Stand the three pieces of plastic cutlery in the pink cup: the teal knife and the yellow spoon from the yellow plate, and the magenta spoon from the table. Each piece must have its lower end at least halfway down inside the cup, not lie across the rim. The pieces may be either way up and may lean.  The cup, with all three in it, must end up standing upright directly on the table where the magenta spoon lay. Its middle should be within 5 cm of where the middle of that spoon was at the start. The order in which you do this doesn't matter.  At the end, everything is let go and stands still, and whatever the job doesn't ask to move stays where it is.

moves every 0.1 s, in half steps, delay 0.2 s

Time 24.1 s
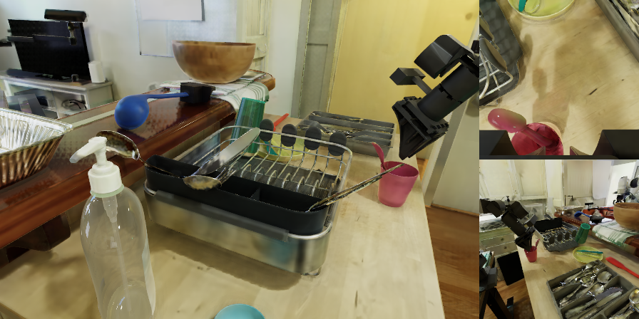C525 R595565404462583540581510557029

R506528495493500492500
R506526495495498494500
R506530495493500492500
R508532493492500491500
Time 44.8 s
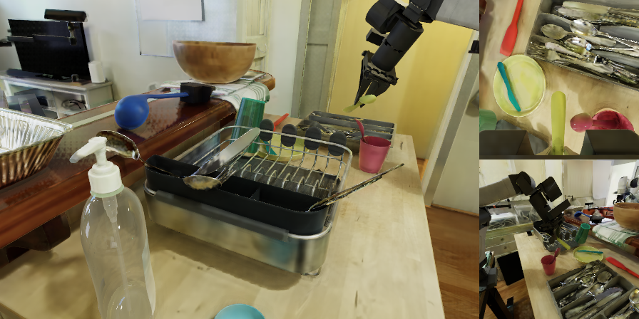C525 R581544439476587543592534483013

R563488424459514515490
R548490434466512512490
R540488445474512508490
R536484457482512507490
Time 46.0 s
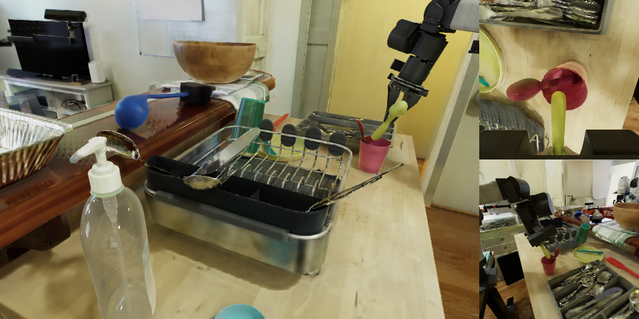C525 R594553426474596509588527461013

R521466485505508504490
R519464487506508505490
R519464487506508505490
R519464487506508505490
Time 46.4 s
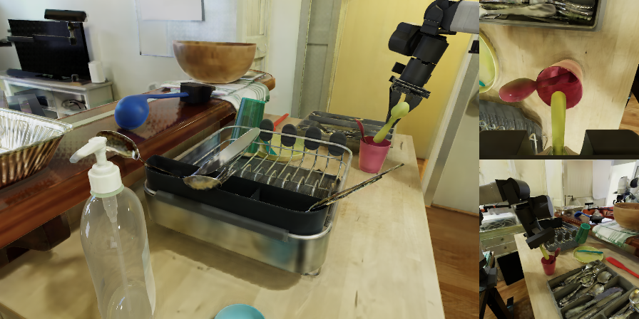C525 R595553426474596507588526460013

R517468490506506502490
R510478493
R504494495
hold
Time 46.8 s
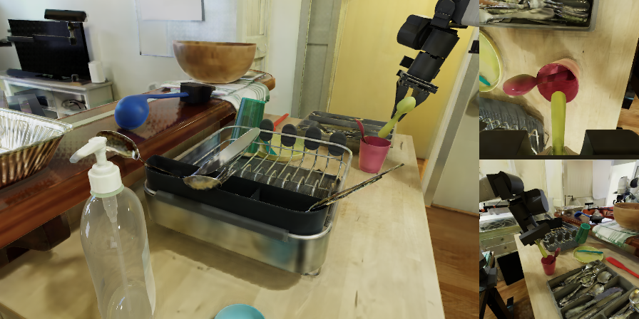C525 R597549424473596511586529458013

hold
hold
hold
hold
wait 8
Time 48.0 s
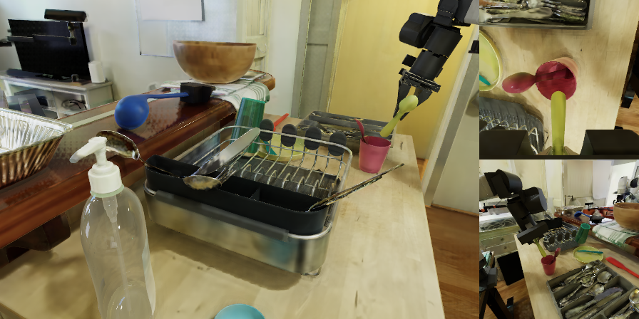C525 R598549424473596511586529457013

hold
R498514513496500499490
R496528522492502497490
R494542525488502496490
R495552526485502494490
R498550526486504495490
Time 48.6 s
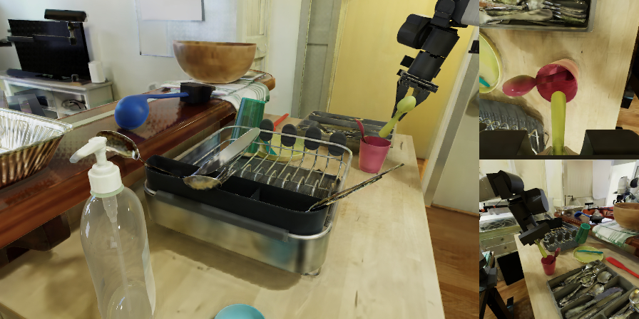C525 R597551425475596509586526457013

R501540526488504496490
R501526518494504498490
R500520517496502499490
R499520514496502499490
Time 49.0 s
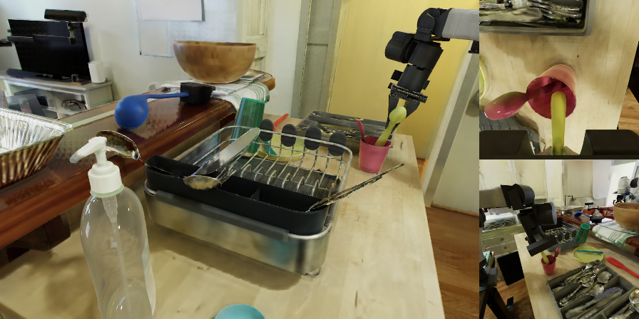C525 R597558428478598502586520454013

R500524517494502498490
R501520516
R501520516
R502518514496502499490
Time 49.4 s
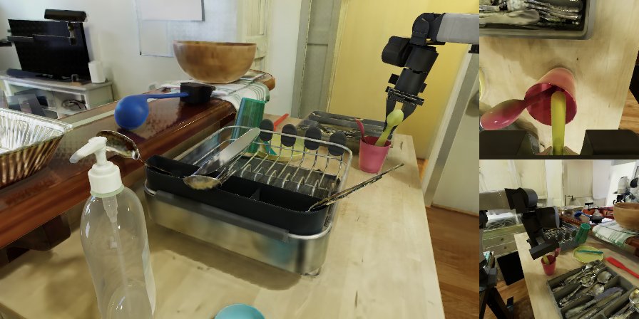C525 R596561429479598500587518453013

R502520514
R501522516496502499490
R501518513
R502512511
